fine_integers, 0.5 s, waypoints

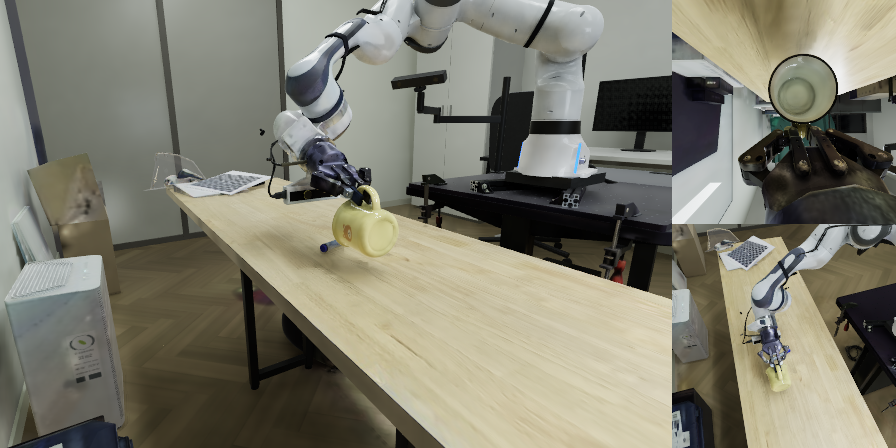R 623 -18 136, 7 93 -36, -100 8 1, 17. Camera 1060 501 266, -57 -78 -26, -81 59 0
62318,-1847,13579,-13999,15242,9706,1689

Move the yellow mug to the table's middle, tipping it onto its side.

62636,-1672,12301,-14012,15104,9871,0
